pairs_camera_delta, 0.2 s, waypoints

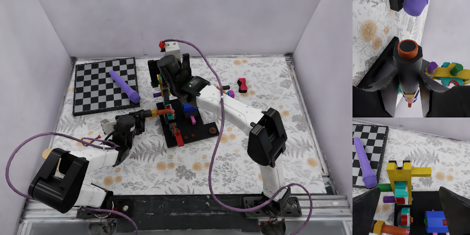R -31 -170 929, -22 -57 79, 97 -22 11, 91. L -145 -10 1012, 0 -53 85, -12 -84 -53, 30. Camera 963, -2 -51 -86

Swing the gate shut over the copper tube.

R: position x=+1 y=+0 z=-1 rotation rx=-0.3 ry=-0.5 rz=-0.2 grip=+1 | L: position x=-2 y=-8 z=-3 rotation rx=+9.8 ry=-8.5 rz=-4.9 grip=-13
